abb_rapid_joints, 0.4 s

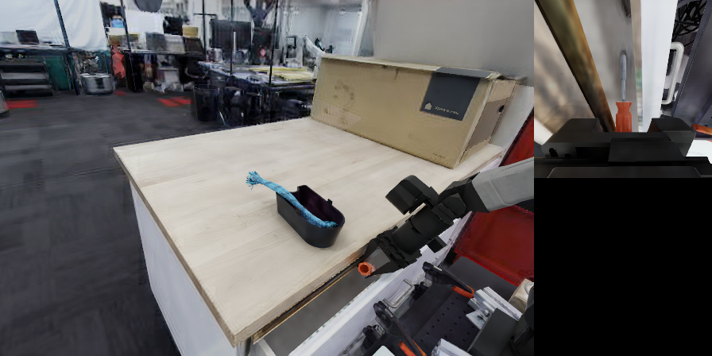R joints 6 83 36 -22 -10 102, 281 101 -50, 33 21 -92, -94 11 -32, 24. Camera 98 558 393, 69 -55 -48, -59 -80 8
MoveAbsJ [6.0,82.9,36.0,-22.2,-9.8,102.1], vmax, fine, tool0;
g_MoveTo 24.1;

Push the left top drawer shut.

MoveAbsJ [6.0,83.1,36.3,-23.0,-9.9,102.0], vmax, fine, tool0;
g_MoveTo 39.2;
